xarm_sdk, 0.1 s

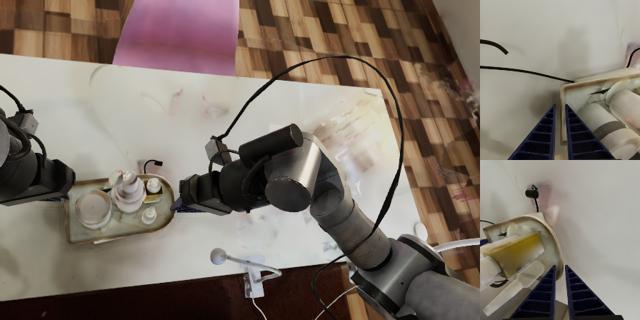R 295 85 47, 7 50 -86, -13 -85 -51, 15. L 326 295 44, 6 -31 -95, 10 -94 32, 15. Camera 144 198 716, 34 -34 -88, -11 -94 32
right.set_servo_cartesian([294.9, 85.3, 47.3, -149.5, 0.0, -8.4])
right.set_gripper_position(125)
left.set_servo_cartesian([325.7, 295.0, 44.2, 161.4, -1.4, 6.8])
left.set_gripper_position(120)

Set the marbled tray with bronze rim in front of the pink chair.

right.set_servo_cartesian([296.0, 83.3, 46.2, -150.0, -0.4, -8.1])
right.set_gripper_position(115)
left.set_servo_cartesian([327.1, 294.2, 42.7, 161.3, -1.5, 6.8])
left.set_gripper_position(114)
